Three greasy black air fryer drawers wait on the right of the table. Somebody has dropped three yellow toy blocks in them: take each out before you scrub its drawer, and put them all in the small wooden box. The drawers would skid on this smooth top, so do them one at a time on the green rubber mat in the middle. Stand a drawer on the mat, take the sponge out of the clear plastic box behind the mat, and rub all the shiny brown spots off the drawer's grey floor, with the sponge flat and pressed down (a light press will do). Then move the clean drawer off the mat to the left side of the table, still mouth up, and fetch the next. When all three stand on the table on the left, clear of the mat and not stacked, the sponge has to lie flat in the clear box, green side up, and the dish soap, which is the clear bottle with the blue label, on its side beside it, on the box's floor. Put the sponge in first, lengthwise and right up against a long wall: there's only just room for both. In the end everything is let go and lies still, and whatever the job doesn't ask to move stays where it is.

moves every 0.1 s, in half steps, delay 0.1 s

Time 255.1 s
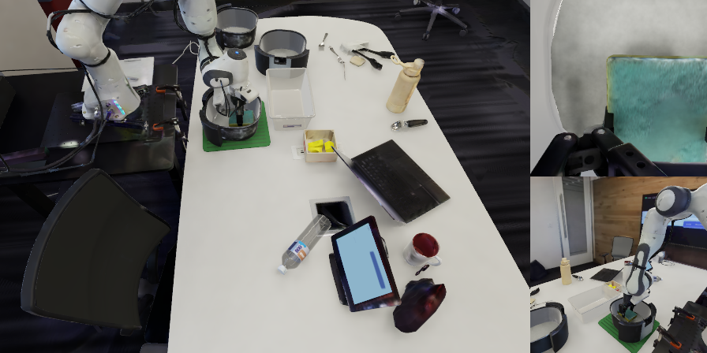C557 R473769506497600502497498600070e426604494

R459360522495500494490
R471362535496502495490
R482356549498504497490
R485388539
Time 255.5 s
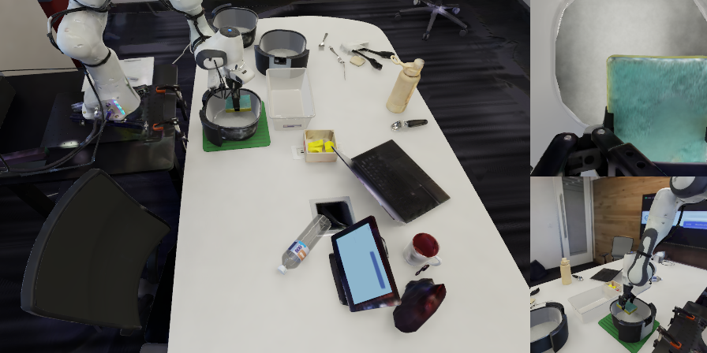C557 R471748512499600501494499600070e414589496

R483424523497506500490
R478460504497506500490
R476486496497506500490
R479494496
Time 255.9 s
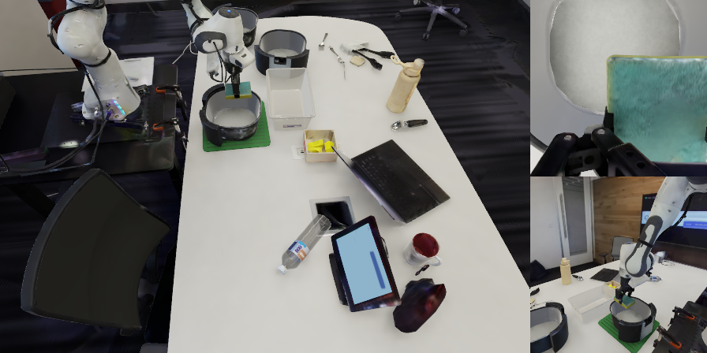C557 R471739515500600501494499600070e406582496

R484494495
R489492496
R496490498
R500490497
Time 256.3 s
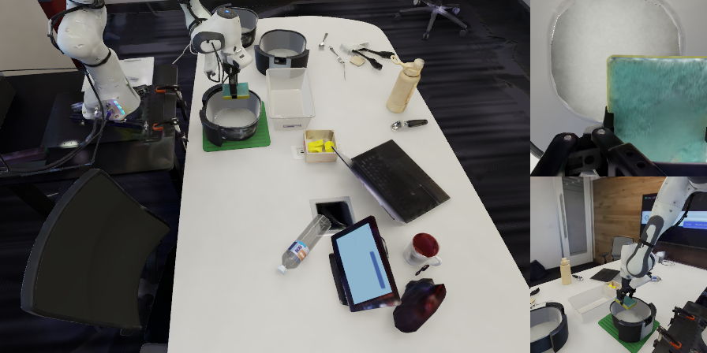C557 R469740515499600501496499600070e405582497

R503494498
R503498498
R503502498
R503504500
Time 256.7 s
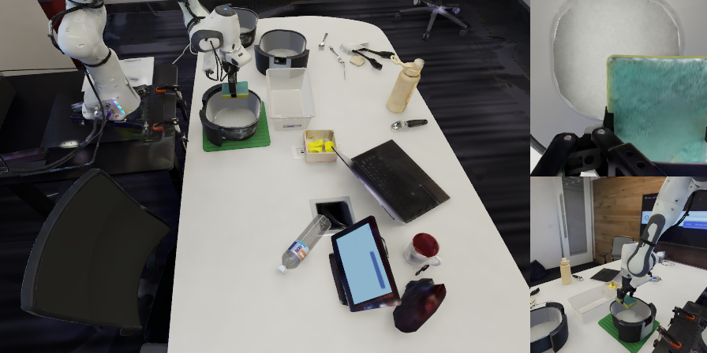C557 R469738514500600500497500600070e404581497

R503504500
R503504500
R503504500
R503504500
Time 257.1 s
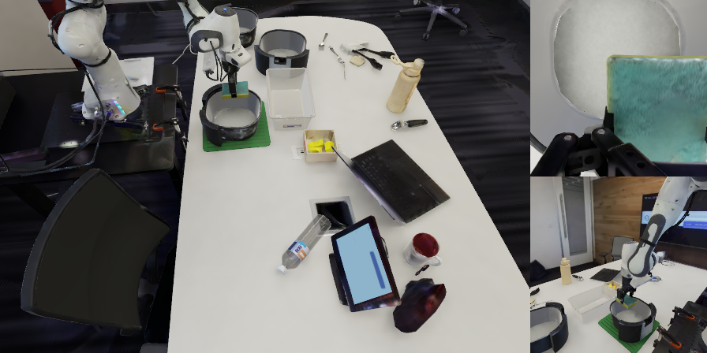C557 R469738514500600500497500600070e404581497

R503504500
R503504500
R519504511500514503490
R537504522501528504490
R556504533499540506490
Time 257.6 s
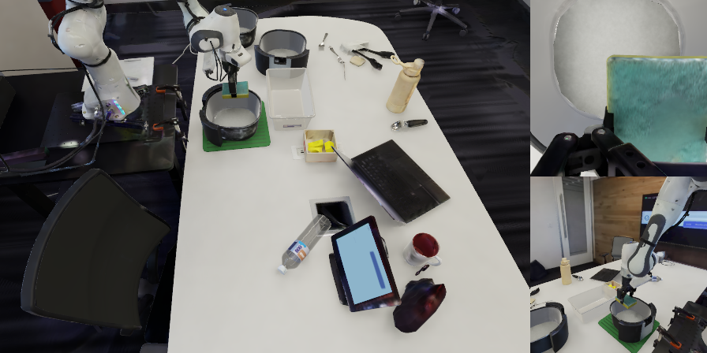C557 R469738515501600500500500600070e404581497

R565506541499548508490
R571508546499552511490
R571510549500554513490
R572510548500554513490
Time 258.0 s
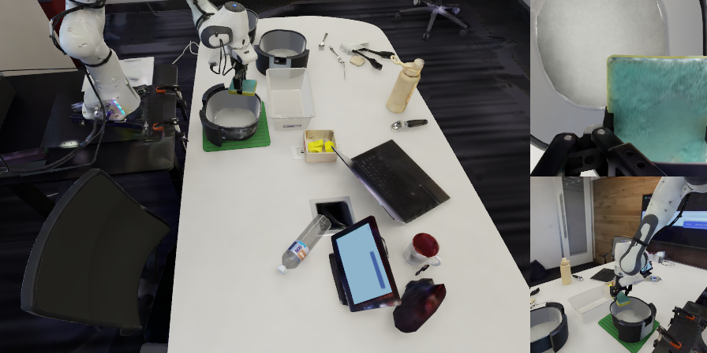C557 R478738519500600499522501598070e407584500

R572510548500556513490
R572510548500556513490
R571510549499556511490
R569510550497556512490
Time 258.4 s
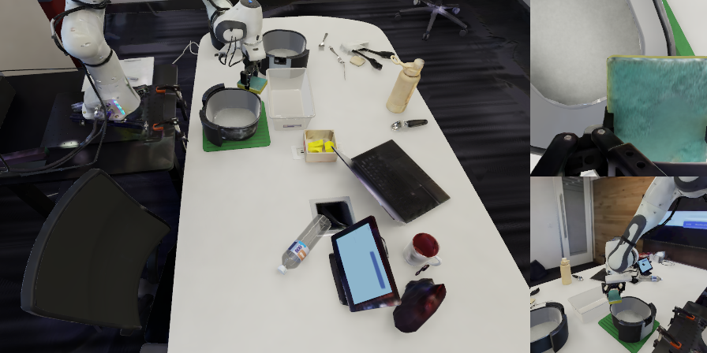C557 R489737526496600499551503586070e413589505

R570512552497556512490
R569512553498554514490
R572512553500554513490
R570512552498554514490
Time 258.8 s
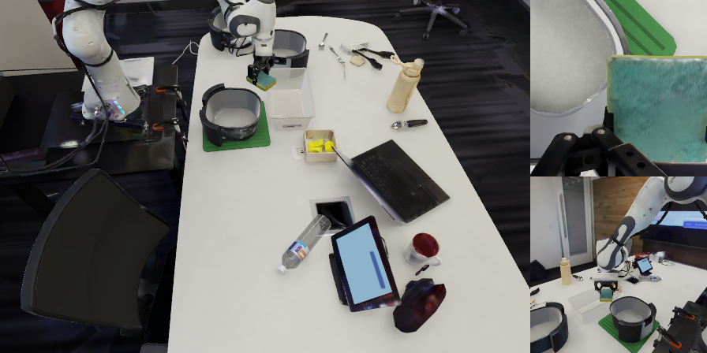C557 R498737531493600498570506572070e417594509

R572512553497556512490
R570512555497556512490
R570512557497554512490
R568512559497554512490
